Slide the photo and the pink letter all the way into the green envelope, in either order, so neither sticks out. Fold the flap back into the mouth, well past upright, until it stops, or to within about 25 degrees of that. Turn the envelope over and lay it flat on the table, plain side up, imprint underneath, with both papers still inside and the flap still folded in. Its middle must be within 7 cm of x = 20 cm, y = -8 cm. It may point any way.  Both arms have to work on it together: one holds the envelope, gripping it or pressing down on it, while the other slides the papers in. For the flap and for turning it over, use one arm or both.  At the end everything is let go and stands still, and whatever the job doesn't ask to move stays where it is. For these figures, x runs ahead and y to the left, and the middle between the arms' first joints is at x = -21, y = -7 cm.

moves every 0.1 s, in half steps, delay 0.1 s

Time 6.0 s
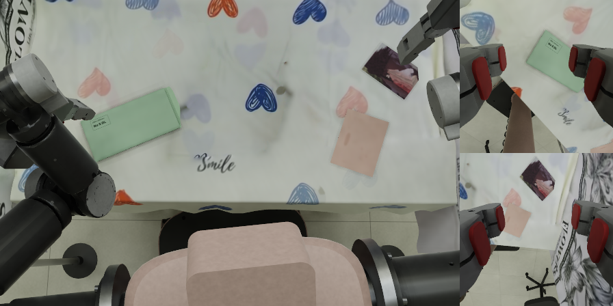C579 R598725344502600500599498512106e601669309 L417758310499599516560488579096e443704272

L521514512498514502500e492514497
L521514512496514502500e488516499
L513510509498512504500
L515510508498510502500
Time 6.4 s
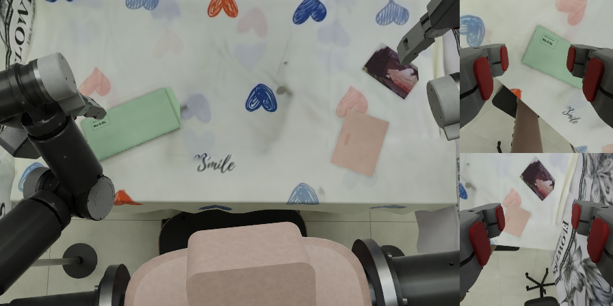C579 R598725344502600500599498512106e601669309 L421761313498599514569491572095e443706271

L519514510498514502500
L521514512498514502500
L521514512498514502500
L515512510498512502500
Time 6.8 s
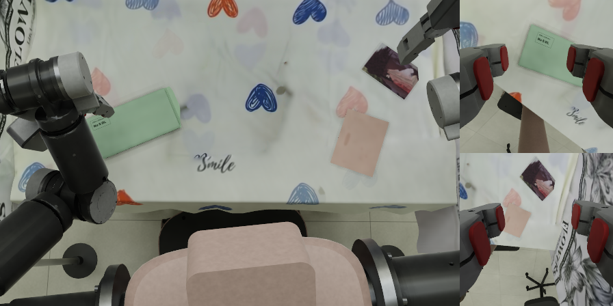C579 R598725344502600500599498512106e601669309 L424764316498599513576493565095e444707270

L515512508498510502500
L517512510498512502500
L517512508498512502500e496506500
L515510508498510502500
